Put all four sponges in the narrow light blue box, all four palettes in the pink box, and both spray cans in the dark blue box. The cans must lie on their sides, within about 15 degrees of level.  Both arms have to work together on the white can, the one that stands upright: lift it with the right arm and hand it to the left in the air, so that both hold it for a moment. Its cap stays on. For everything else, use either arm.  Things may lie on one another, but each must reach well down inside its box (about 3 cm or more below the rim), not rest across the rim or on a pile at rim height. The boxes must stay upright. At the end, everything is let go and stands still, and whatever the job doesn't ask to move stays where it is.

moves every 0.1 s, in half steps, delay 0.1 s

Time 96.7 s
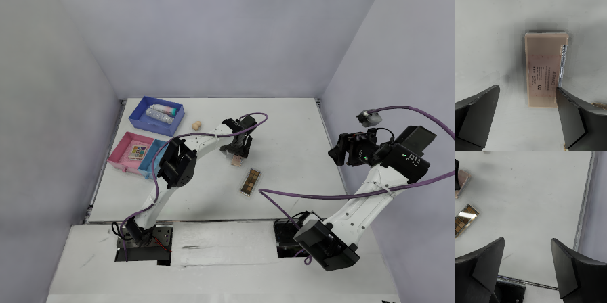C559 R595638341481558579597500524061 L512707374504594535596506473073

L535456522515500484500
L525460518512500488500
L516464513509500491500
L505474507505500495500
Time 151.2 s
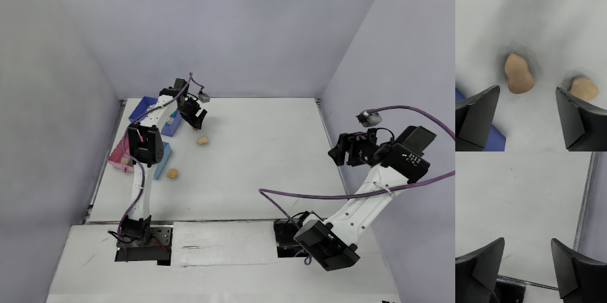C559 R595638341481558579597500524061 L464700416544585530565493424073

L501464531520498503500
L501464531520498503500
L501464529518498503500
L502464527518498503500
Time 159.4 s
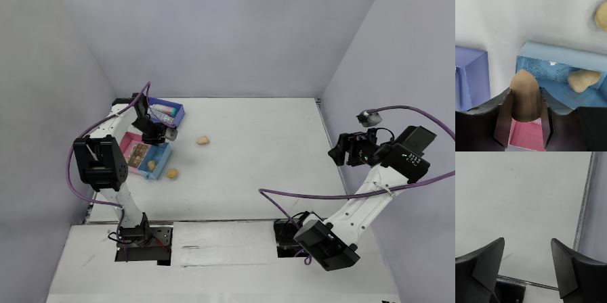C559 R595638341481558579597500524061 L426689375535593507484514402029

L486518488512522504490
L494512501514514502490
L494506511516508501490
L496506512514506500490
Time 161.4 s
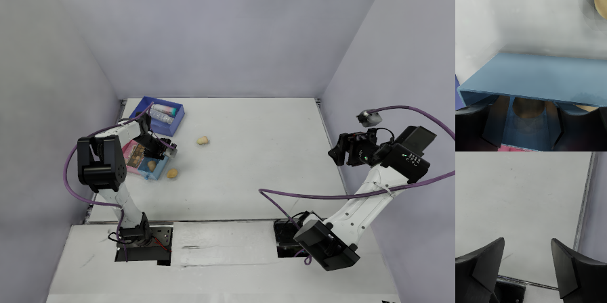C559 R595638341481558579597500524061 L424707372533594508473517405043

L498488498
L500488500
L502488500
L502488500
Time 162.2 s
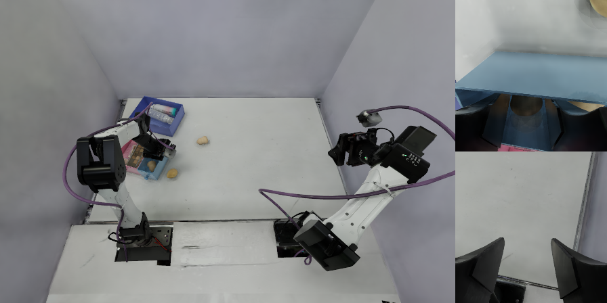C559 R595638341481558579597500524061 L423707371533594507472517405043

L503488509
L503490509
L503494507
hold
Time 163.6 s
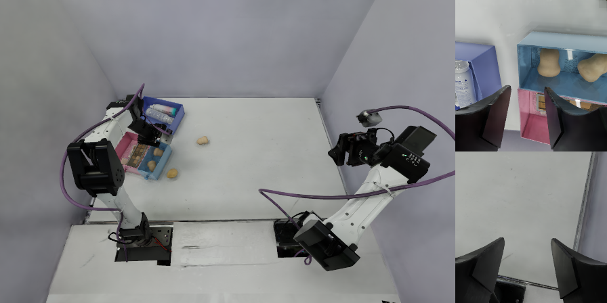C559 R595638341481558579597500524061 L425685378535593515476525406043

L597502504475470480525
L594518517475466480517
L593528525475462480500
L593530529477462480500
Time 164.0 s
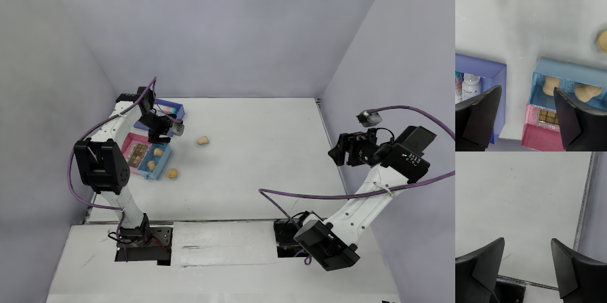C559 R595638341481558579597500524061 L439680379541590513488520403068

L593524537481462481500
L595520542483462481500
L596520546485462481500
L596522546485462481500
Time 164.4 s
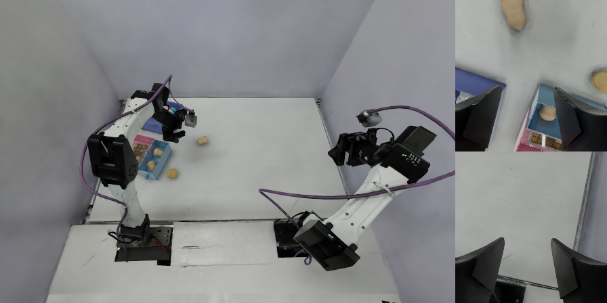C559 R595638341481558579597500524061 L452681384546588513505513401068

L596522544485462479500
L594528546487462480500
L588534545487464482500
L569534538490472486500
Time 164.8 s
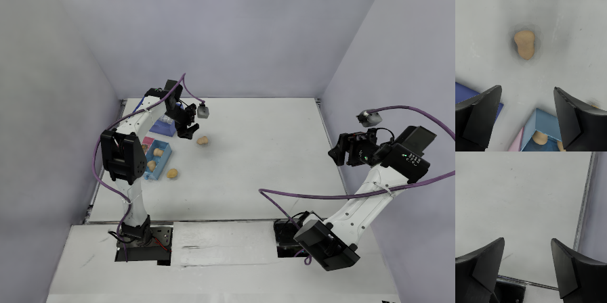C559 R595638341481558579597500524061 L465681389551585516521506402068

L550548530494480489500
L533554524495486493500
L525560520497490493500
L520562511494494497500
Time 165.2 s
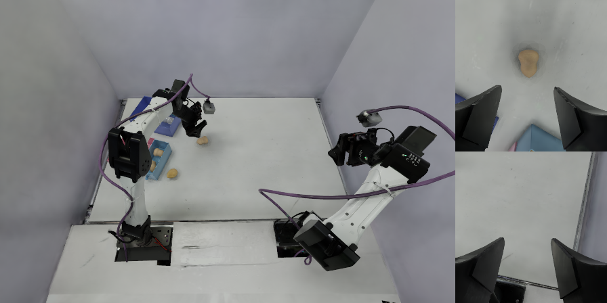C559 R595638341481558579597500524061 L471683392553582520531504405068

L517568505494496499500
L515564505
L514564502
L514556502
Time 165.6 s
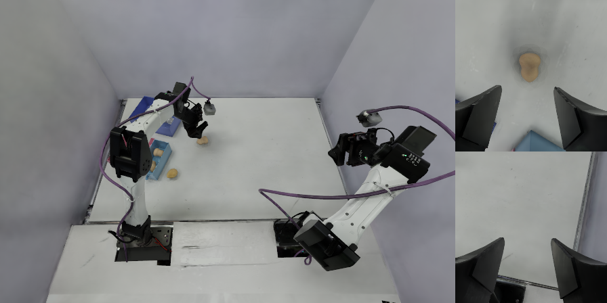C559 R595638341481558579597500524061 L471687393554582521533503406068

L514556502
L514558502
L512564500
L512564498494500501500
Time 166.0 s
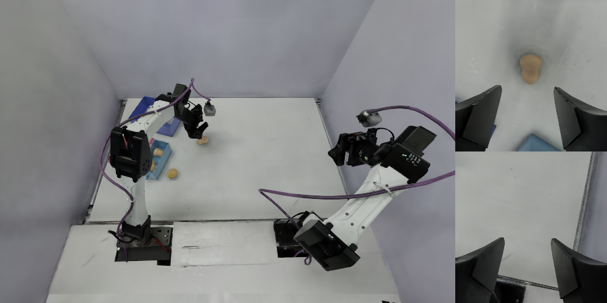C559 R595638341481558579597500524061 L471688394554581522533503406068

L511558498494500501500
L512550500
L512546500
L511544498
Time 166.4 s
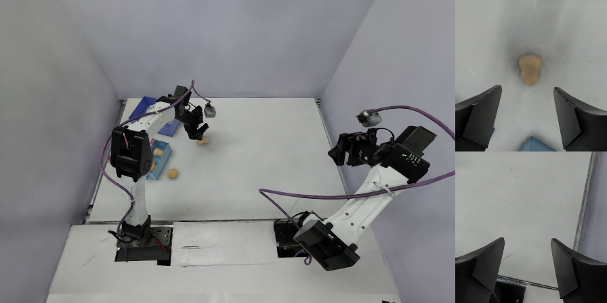C559 R595638341481558579597500524061 L472690394554581522533503406068

L511546498494500501500
L509540495494500501500
L507526497
L504508501
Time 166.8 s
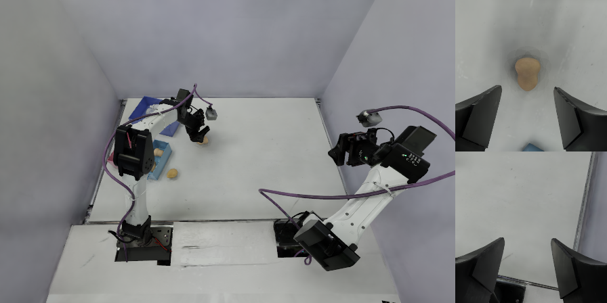C559 R595638341481558579597500524061 L473696393553582519533500406068

L501494504
L500494502
L498494500
L498494500
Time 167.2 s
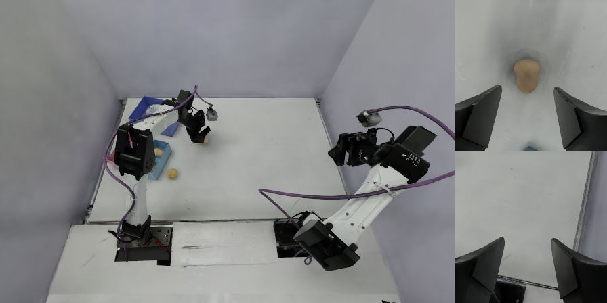C559 R595638341481558579597500524061 L473697393554582519533500406068

L498496500
L498494500
L498496500
L498496500
L498496500
L498496500
L498496500
L500496500
L500496500
L500496500
L500496500
L500496500
L500496500
L502514502
L503530505502502500500
L503546505
L501556504
L501552504
L503550509
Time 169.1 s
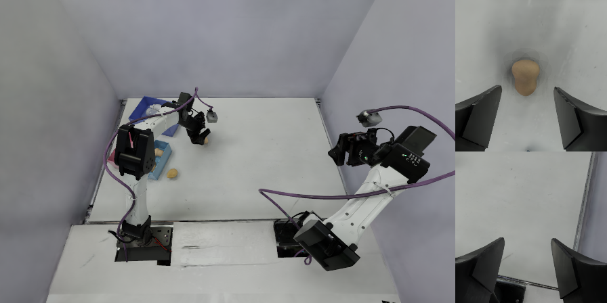C559 R595638341481558579597500524061 L473700393554582519533500406068

L503548509
L503550507
L501548504
L502548502
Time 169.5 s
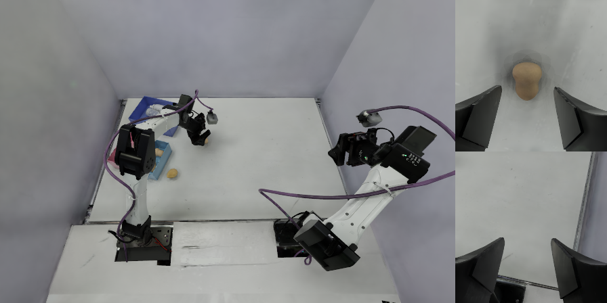C559 R595638341481558579597500524061 L473702394554582520533502406068

L502546502
L502550502
L502546502
L500542500
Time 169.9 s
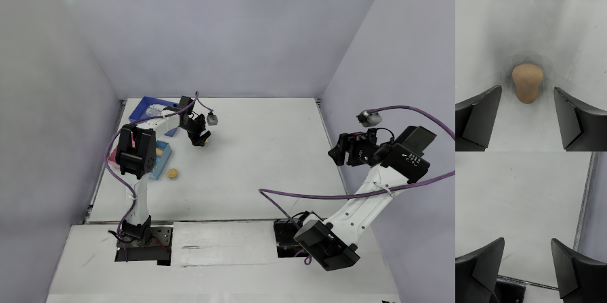C559 R595638341481558579597500524061 L473705394554582521533502406068

L500536500
L500534498
L500532500
L500532500498502502460
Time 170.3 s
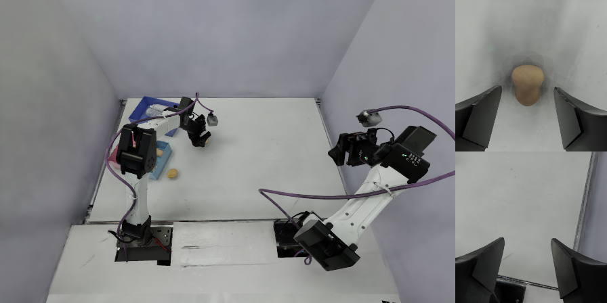C559 R595638341481558579597500524061 L473706394554582521533502406068

L500528498498502502460
L500520498498502502460
L500508498500502500470
L500504498500500500475
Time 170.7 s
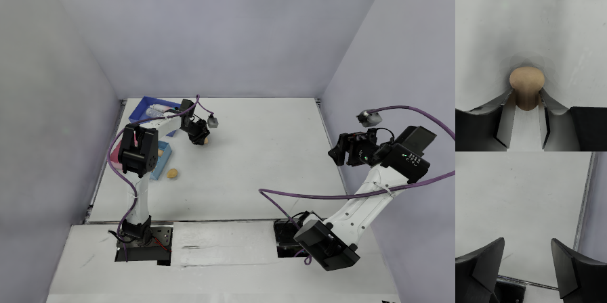C559 R595638341481558579597500524061 L473709394554582520533501405025

L500504498500500500476
L500504498500500500476
L500504498500500500476
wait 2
L500504498
L500504498
hold
L500504498
L498474498
L498446498
L485408490502504502490
L473370481501508504490
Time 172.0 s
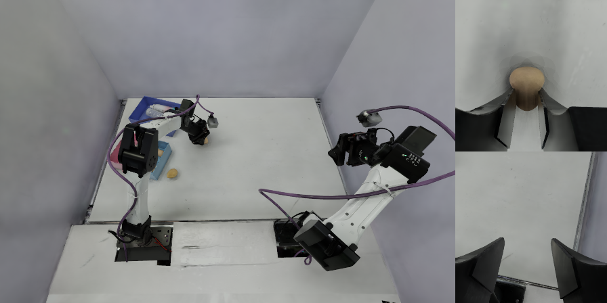C559 R595638341481558579597500524061 L473709394554582519532501405024

L442348470509518509490
L451360478513516506490
L423364465515520510490
L413386460512522512490
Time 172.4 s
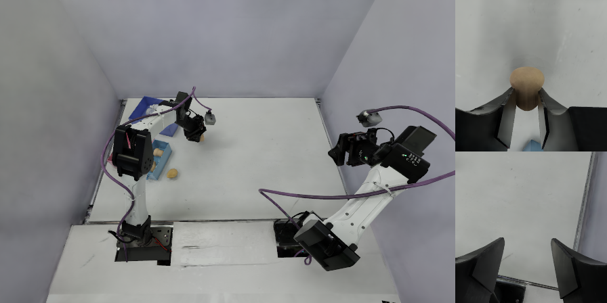C559 R595638341481558579597500524061 L469696390552584515525503403024

L407396450512526516490
L405406450514528516490
L405418448516530517490
L403438446513530518490
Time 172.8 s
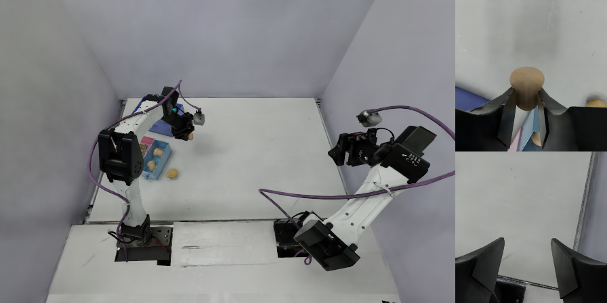C559 R595638341481558579597500524061 L457686385550586513513507401024

L400460439511530522490
L399474437508530524490
L399478437510532524490
L400474439511532522490
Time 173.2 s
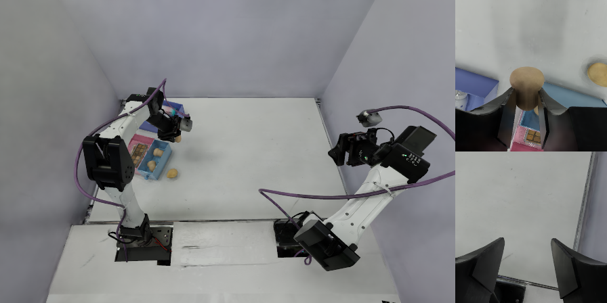C559 R595638341481558579597500524061 L444683378545588510498513401024

L398472441513532522490
L404484442511532522490
L408498443511530522490
L427518450507526519490
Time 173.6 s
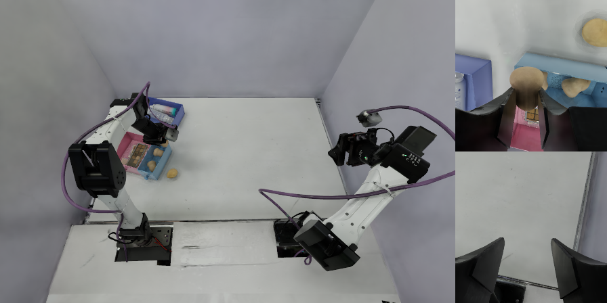C559 R595638341481558579597500524061 L431683372540591510483518403024

L445532463506520515490
L465530480506512513490
L477526494509508509490
L479520503509502509490
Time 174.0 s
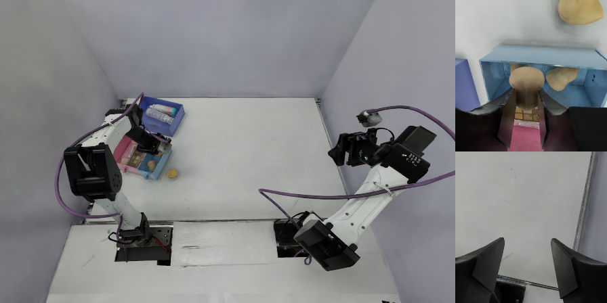C559 R595638341481558579597500524061 L425692366537593505473516405024

L481518503507500507490
L481508503505498507490
L482508499503498507490
L482510497503496507490
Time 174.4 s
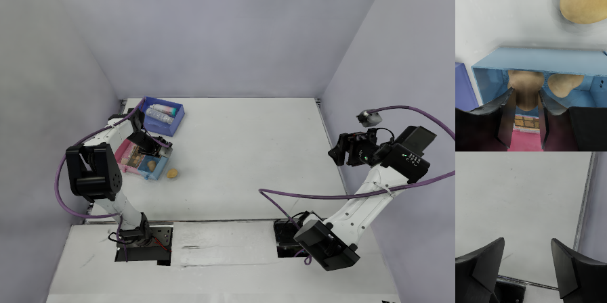C559 R595638341481558579597500524061 L424696367537593507471519406024

L483514495501496506490
L483508493499496506490
L482504497499496506490
L483506495499496506490
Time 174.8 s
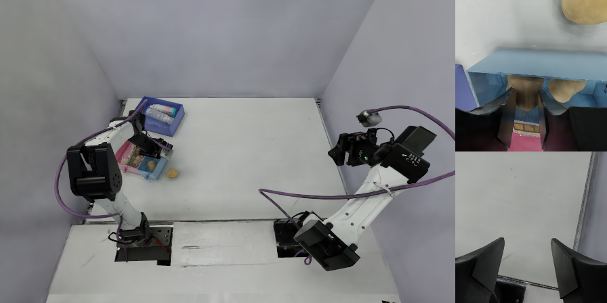C559 R595638341481558579597500524061 L424698367537593509471520406024

L483514493497496506490
L483514491495496505490
L483508491495496505520
L483502491497496506520
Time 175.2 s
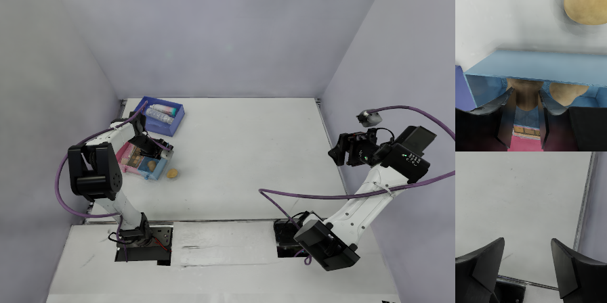C559 R595638341481558579597500524061 L424700367537593509471521407024

L484498489497496506519
L484498489495496505500
L483496491497496506500
L485494492497496506500
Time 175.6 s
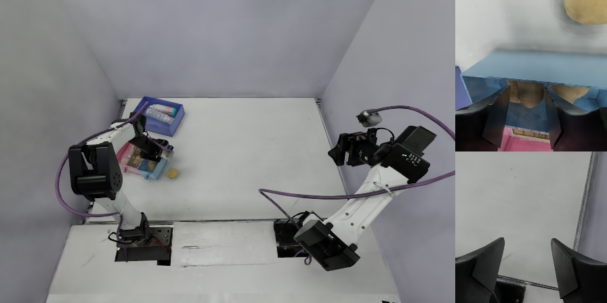C559 R595638341481558579597500524061 L424701367536593509471520406043

L489494494
L495494495
L497492495
L498492498
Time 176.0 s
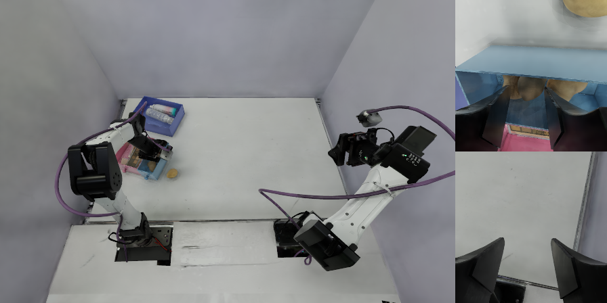C559 R595638341481558579597500524061 L422701367534594509471519406043

L500492500
L502492502
L501492504
L501492504
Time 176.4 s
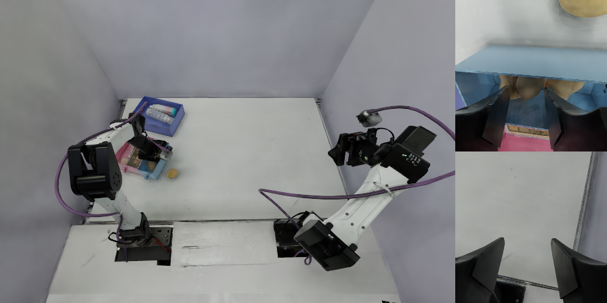C559 R595638341481558579597500524061 L422701366534594508472518406043

L501494504
L501496504
L501498504
hold
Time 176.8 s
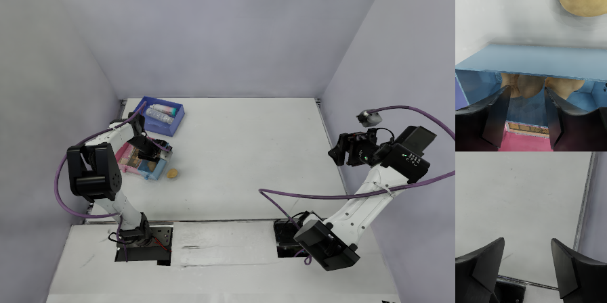C559 R595638341481558579597500524061 L422701366534594509472519406043

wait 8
L502476500
L502450500
L510416489496498497500
L518394475492498497500
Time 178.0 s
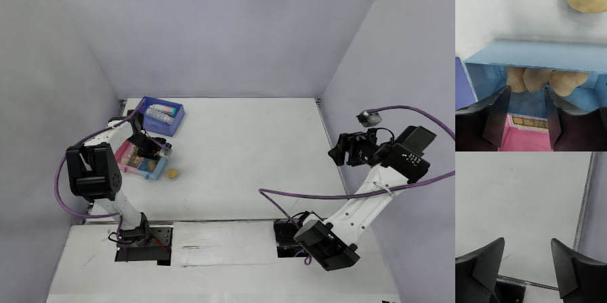C559 R595638341481558579597500524061 L422697368533594510472520406043

L537416447487494496500
L552446427479490493500
L567486412471488491535
L567506410469486491535
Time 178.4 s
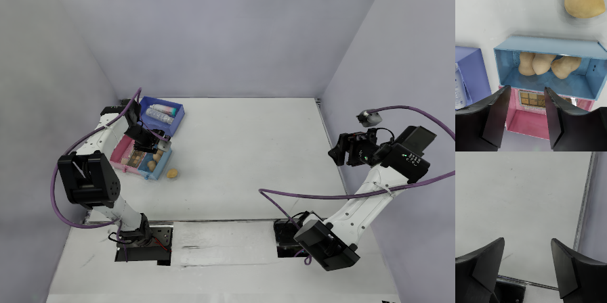C559 R595638341481558579597500524061 L426682365534593512475521406048

L567516410469484491524
L567518410469482491500
L563528421473482490500
L554538430475484490500
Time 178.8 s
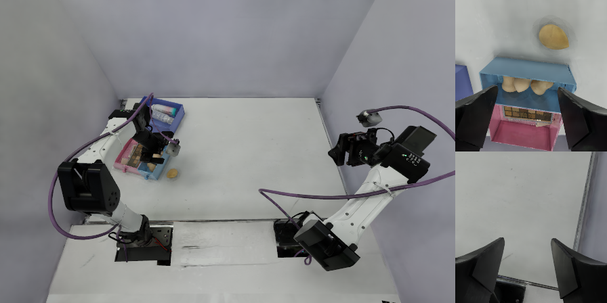C559 R595638341481558579597500524061 L435682355535594504480512403078

L539542446479486491500
L526544468485490493500
L519544483493494495500
L514542488495496495500
